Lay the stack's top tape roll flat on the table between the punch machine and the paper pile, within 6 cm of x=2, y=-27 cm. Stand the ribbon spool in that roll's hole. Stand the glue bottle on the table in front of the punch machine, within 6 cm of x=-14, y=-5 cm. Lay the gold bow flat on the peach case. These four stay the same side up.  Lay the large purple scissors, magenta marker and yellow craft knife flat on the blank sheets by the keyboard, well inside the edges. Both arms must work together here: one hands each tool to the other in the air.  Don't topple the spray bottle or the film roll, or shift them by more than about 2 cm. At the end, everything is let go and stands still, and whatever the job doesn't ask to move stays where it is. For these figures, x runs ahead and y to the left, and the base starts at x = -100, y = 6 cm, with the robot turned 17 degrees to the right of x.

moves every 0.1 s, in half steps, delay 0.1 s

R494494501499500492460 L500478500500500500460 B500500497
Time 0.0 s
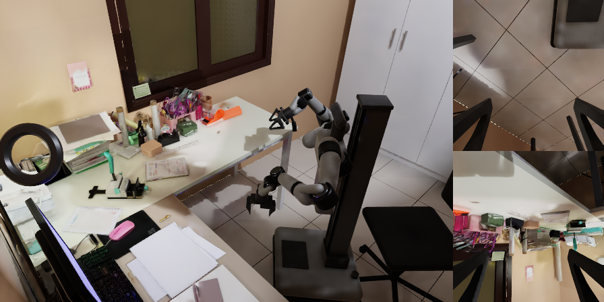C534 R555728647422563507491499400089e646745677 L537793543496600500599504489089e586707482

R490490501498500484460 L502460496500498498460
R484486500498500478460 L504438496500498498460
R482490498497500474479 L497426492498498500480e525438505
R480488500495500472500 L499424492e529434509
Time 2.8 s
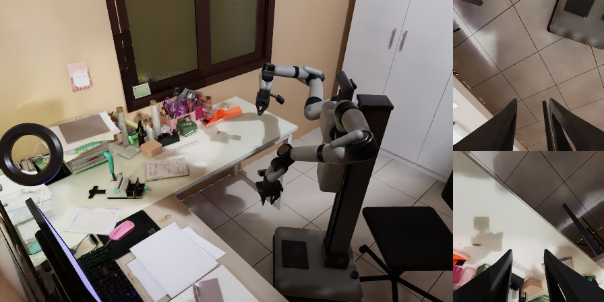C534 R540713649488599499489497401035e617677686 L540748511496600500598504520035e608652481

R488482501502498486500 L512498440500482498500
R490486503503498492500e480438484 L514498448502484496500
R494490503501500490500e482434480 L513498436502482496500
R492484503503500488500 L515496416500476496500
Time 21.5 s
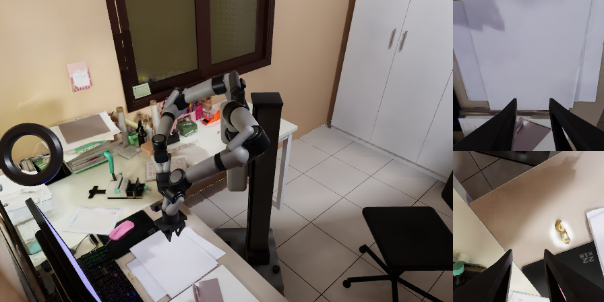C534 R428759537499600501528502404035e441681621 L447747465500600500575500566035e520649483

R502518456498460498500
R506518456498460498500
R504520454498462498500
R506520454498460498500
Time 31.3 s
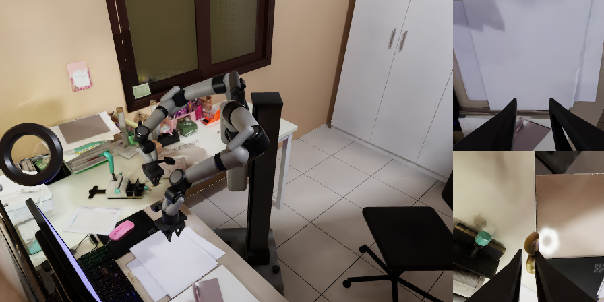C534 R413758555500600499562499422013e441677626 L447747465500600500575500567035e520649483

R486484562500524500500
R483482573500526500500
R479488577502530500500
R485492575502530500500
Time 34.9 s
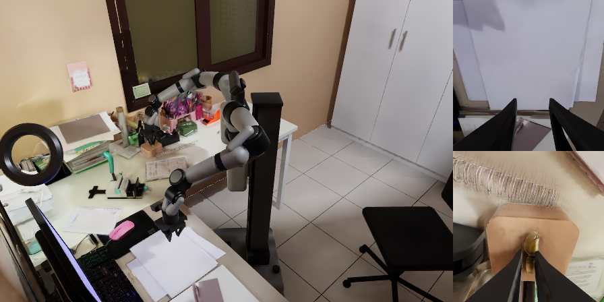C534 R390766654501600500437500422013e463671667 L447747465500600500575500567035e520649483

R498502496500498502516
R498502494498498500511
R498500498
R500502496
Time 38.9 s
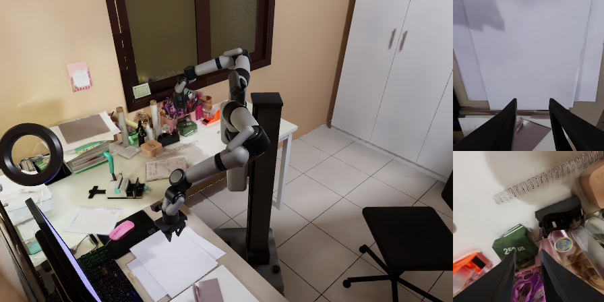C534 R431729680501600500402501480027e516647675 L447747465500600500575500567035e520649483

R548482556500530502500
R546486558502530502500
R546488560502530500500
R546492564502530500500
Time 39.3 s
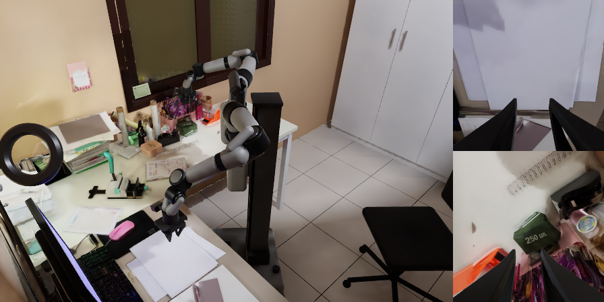C534 R442727691500600500400500500027e527648673 L447747465500600500575500567035e520649483

R546492564500530502500
R547496570500532502500
R545498572502530500500
R545500572502530500500
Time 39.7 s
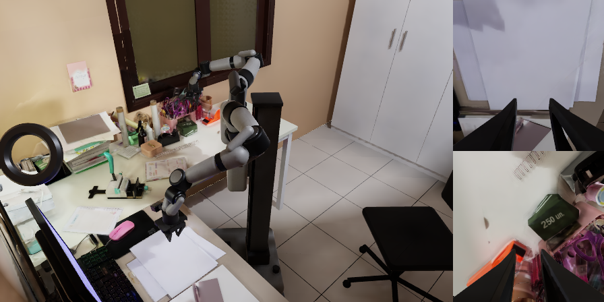C534 R450726702499600500402500518027e533649671 L447747465500600500575500567035e520649483

R530500547502520500500
R532502547502522500500
R536502557500526500500
R547504574500532498500
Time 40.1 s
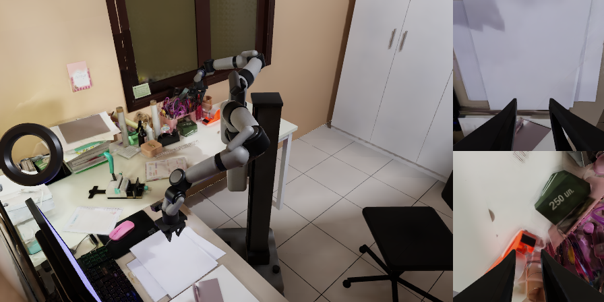C534 R455726709499600500404499529027e535649671 L447747465500600500575500567035e520649483

R534502551502522500500
R526500547502520500500
R528502561502524502500
R537504579504530500500
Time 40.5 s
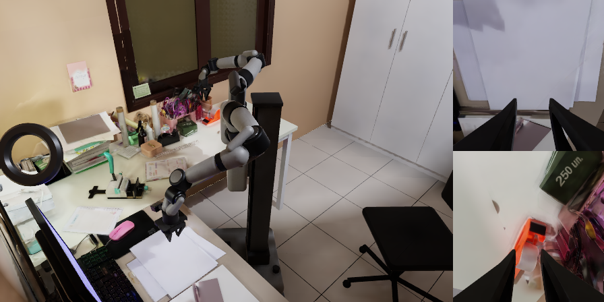C534 R462727719500600499410501543027e535649670 L447747465500600500575500567035e520649483

R520502549504518500500
R508504546502518500500
R506506560502522500500
R517510581502528498500
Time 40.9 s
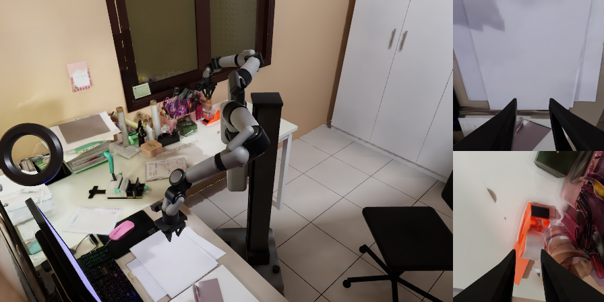C534 R469728731499600499419500558027e531648672 L447747465500600500575500567035e520649483

R507512576502526500500
R493514568502522500500
R488512556502516500500
R486508546502512500500
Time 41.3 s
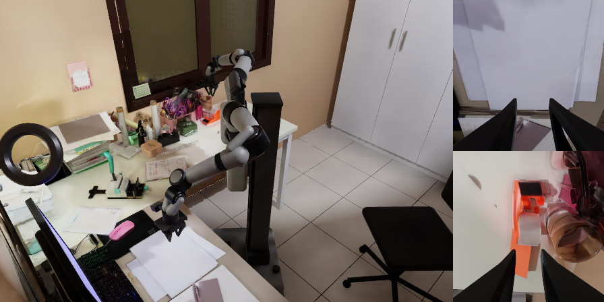C534 R472731744500600499430501572027e520648675 L447747465500600500575500567035e520649483

R491506536502510500500
R491506530502508500500
R489504526502506500500
R491502524504506500500
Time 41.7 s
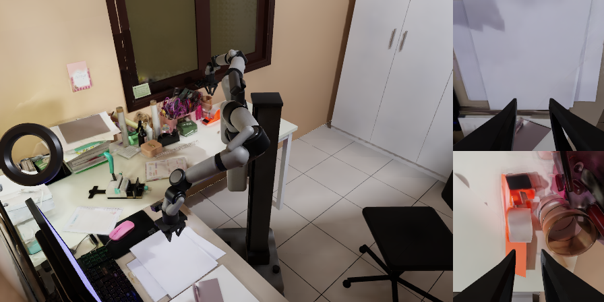C534 R471733752500600499436501577027e511650677 L447747465500600500575500567035e520649483

R491502520
R491502518502504500500
R491500518502506502500
R491502516
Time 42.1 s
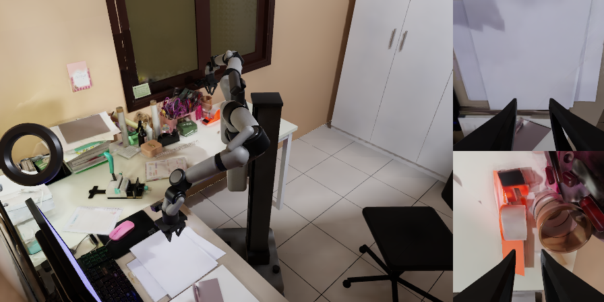C534 R471734755500600499439501579027e507652678 L447747465500600500575500567035e520649483

R493500514502504500500
R496500510
R494498506
R496498506
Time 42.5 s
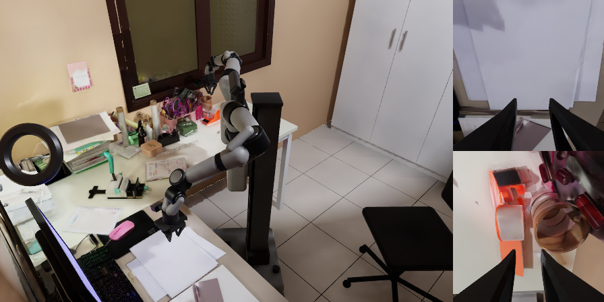C534 R470734756500600499440501580027e504653678 L447747465500600500575500567035e520649483

R496496506
R496496506
R494496506
R496498504
hold
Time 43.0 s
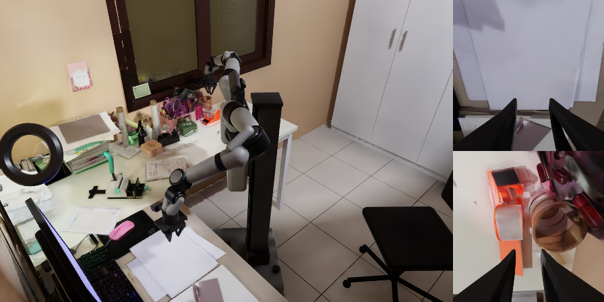C534 R470734757500600500440500580027e504653678 L447747465500600500575500567035e520649483

hold
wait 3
R498522504
R496544506
R496540502
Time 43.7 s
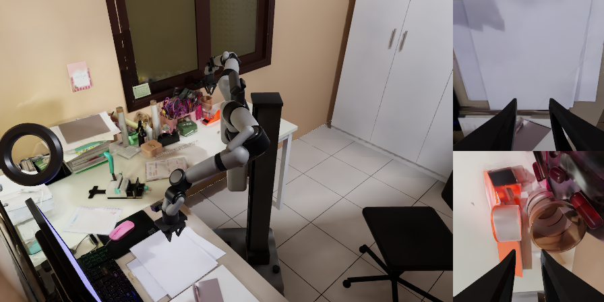C534 R470736758500600501442499581028e502654679 L447747465500600500575500567035e520649483

R494534498
R494530502
R498532504
R496530500
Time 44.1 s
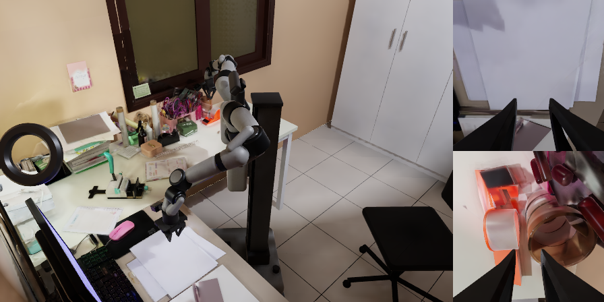C534 R469743758500600500442500581028e498658680 L447747465500600500575500567035e520649483

R494520498
R498514500
R498512500
R498512500
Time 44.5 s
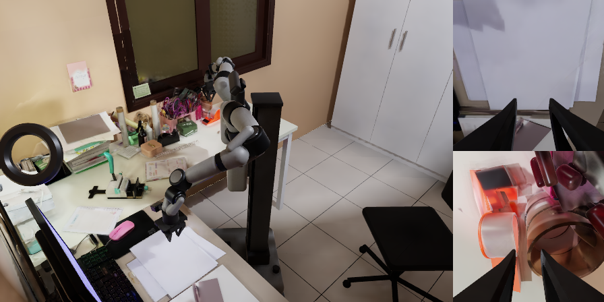C534 R469748759501600500442500581028e495661680 L447747465500600500575500567035e520649483

R496514498
R496512498
R498510498
R496504498
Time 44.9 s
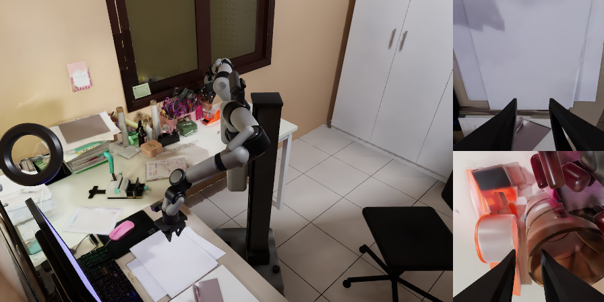C534 R469751758501600500442500581028e494663681 L447747465500600500575500567035e520649483

hold
R496498500
R496496500
R496498498
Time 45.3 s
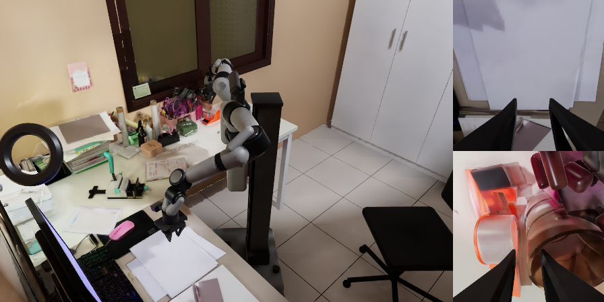C534 R469751759501600500441500581028e494663681 L447747465500600500575500567035e520649483

hold
hold
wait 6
R502496500500500502495
R502496500500498500495
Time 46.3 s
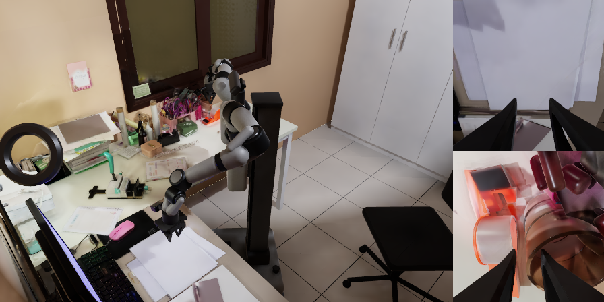C534 R468751759500600500441500581027e494663681 L447747465500600500575500567035e520649483

R500498500498500500490
R500500500498500500490
R504498500500500500490
R502496500500500500492
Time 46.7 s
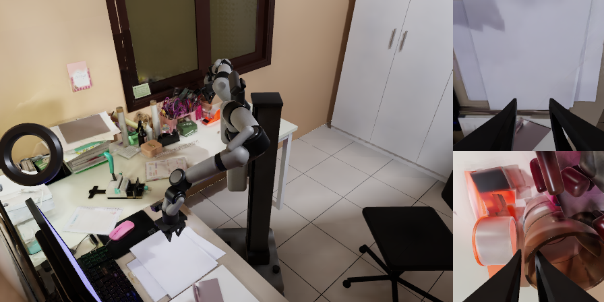C534 R468751759499600500440500580013e494663681 L447747465500600500575500567035e520649483

R500496500500500500494
R500498500500500500495
R502498500500500500495
R502498500500500500495
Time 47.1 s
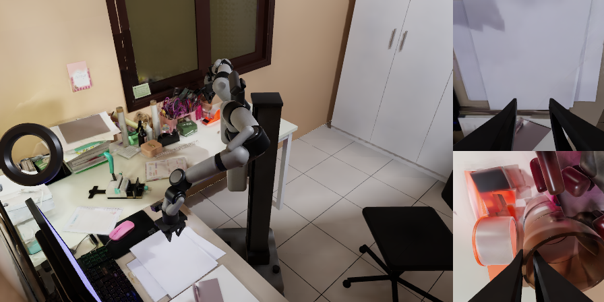C534 R468751759499600500440500580010e494663681 L447747465500600500575500567035e520649483

R512490496500500500505
R522480493
R535454485
R539430487
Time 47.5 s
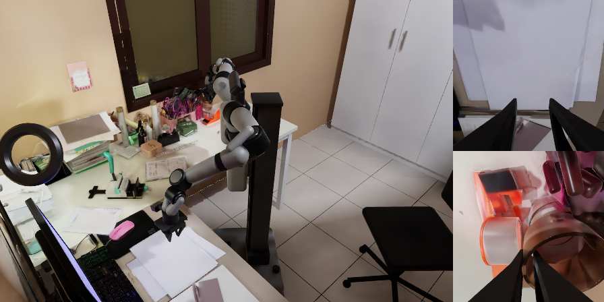C534 R470750756500600498439501580010e497660680 L447747465500600500575500567035e520649483

R532422489
R525430487
R512460490
R504482498
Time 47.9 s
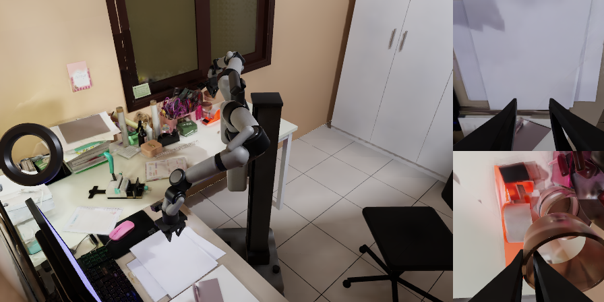C534 R474738754499600500440499580010e509652678 L447747465500600500575500567035e520649483

R506498500
R506500500
R506500500
R506498500
R506498500
R504498500
R504498500
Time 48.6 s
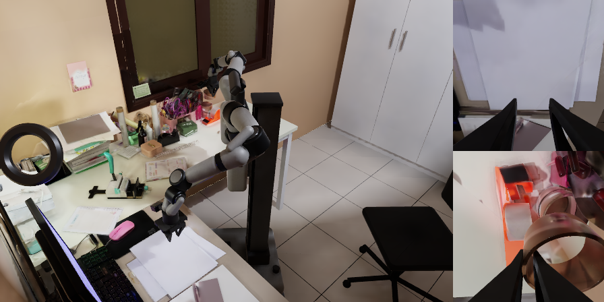C534 R475736754498600500440499580010e510651677 L447747465500600500575500567035e520649483

hold
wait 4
R507498474500496500500
R514498450500492500500
R514490439502488504500
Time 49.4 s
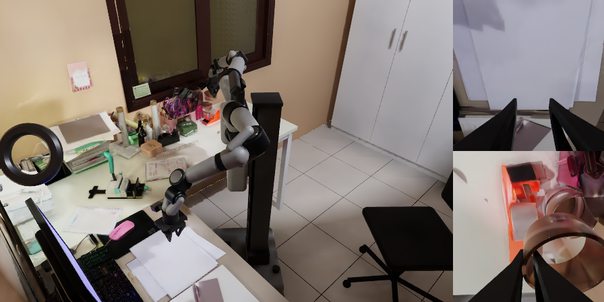C534 R477738749501600499438502579010e514650676 L447747465500600500575500567035e520649483

R512484440504488506500
R515488435502488504500
R510490456502492504500
R506492454502492504500
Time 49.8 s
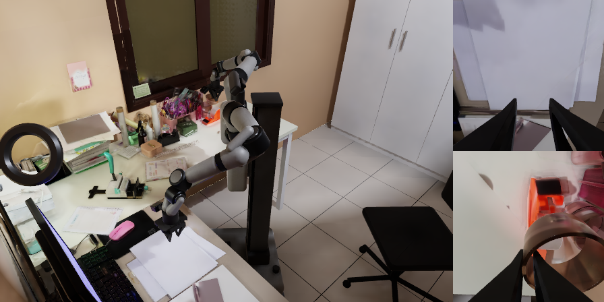C534 R480737737500600500431500573010e530648671 L447747465500600500575500567035e520649483

R504494440500488502500
R501496424498486502500
R502494452500492502500
R496496454502492502500
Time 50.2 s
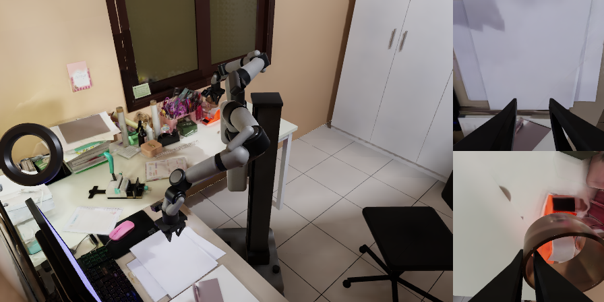C534 R481737724500600499426500567010e540648667 L447747465500600500575500567035e520649483

R486498441502488500500
R479498425500484502500
R486496451500490502500
R484500457500492500500
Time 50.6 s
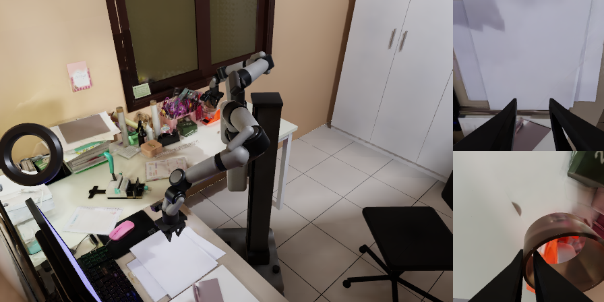C534 R478737712500600500420500560010e545649664 L447747465500600500575500567035e520649483

R470502449500490500500
R459504432500484502500
R470500455500490502500
R463500463500492502500
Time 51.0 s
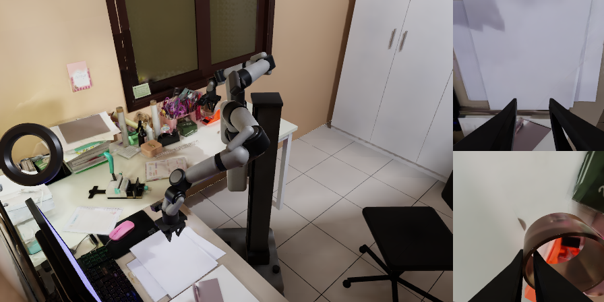C534 R474738702501600499417501555010e546649663 L447747465500600500575500567035e520649483

R450502456502490502500
R436506440500484502500
R452504454500488502500
R455504462500492502500
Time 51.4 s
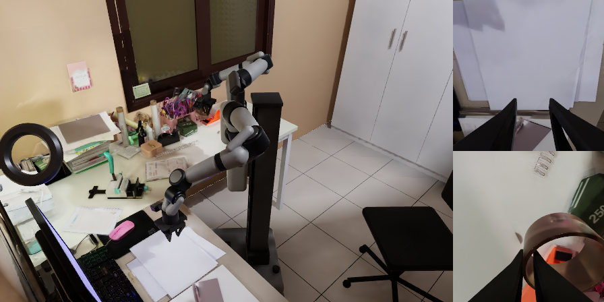C534 R467739694501600500413500550010e543649665 L447747465500600500575500567035e520649483

R450506454500490502500
R436508440498486502500
R452506454498490502500
R455506458500490502500
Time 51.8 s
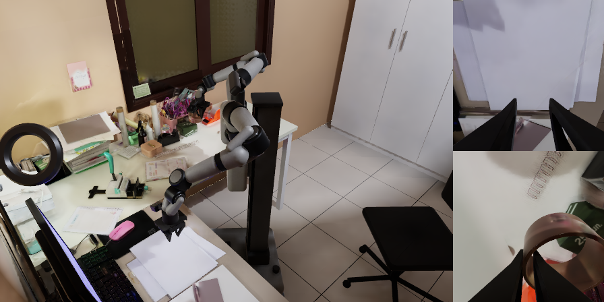C534 R458740686500600501411500545010e536649669 L447747465500600500575500567035e519649483

R450506452500490502500
R438508438498486500500
R454506452498488500500
R452504456500490502500
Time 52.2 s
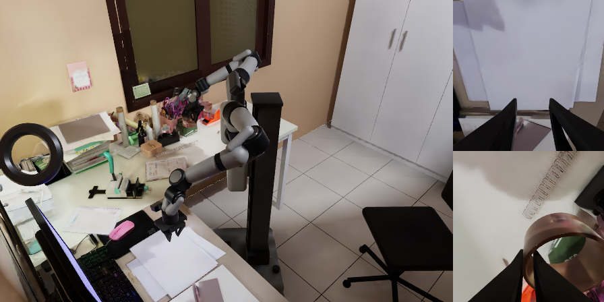C534 R450743677501600500408501539010e528648673 L447747465500600500575500566035e519649483

R448506450500490502500
R436506440498486502500
R452504454498490502500
R456506456498490502500
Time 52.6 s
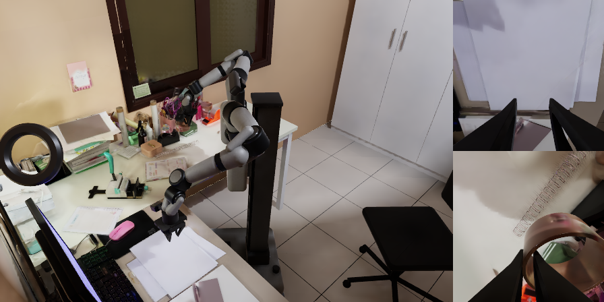C534 R441744668500600500406500533010e517649675 L447747465500600500575500566035e519649483

R450506452500490502500
R438506442500488502500
R454504456498490502500
R455506460498492500500
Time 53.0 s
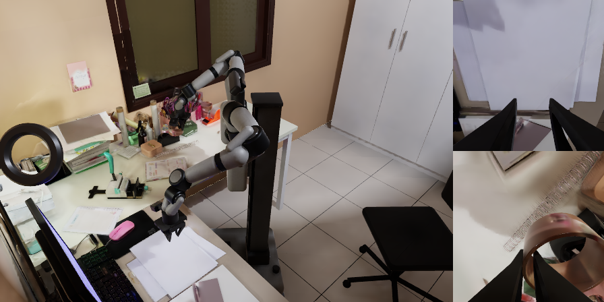C534 R432745659500600500404500526010e506650676 L447747465500600500575500566035e519649483

R448508454500492500500
R436508444500488502500
R456506450498490502500
R457506458498492502500
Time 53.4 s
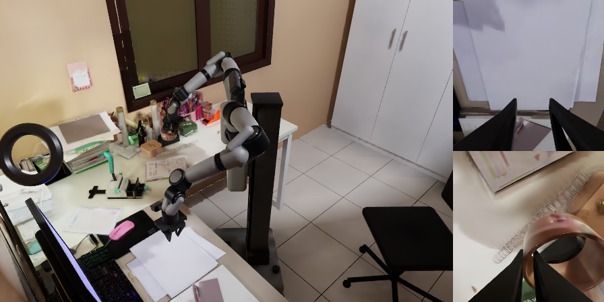C534 R424747651500600500402500520010e495652676 L447747465500600500575500566035e519649483

R448506454498492502500
R438508444500488502500
R458508450498490500500
R460508455498492500500
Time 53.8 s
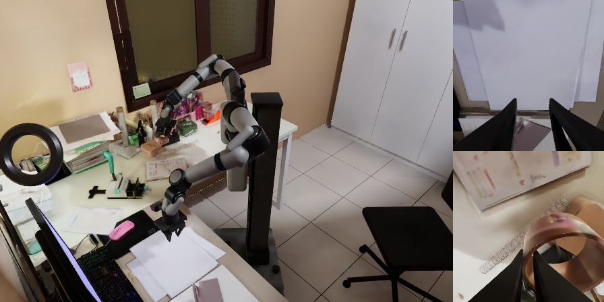C534 R415748643499600500401499514010e484655674 L447747465500600500575500566035e519649483

R452506452500492500500
R440506444500490500500
R458504450498488500500
R458506454498490500500
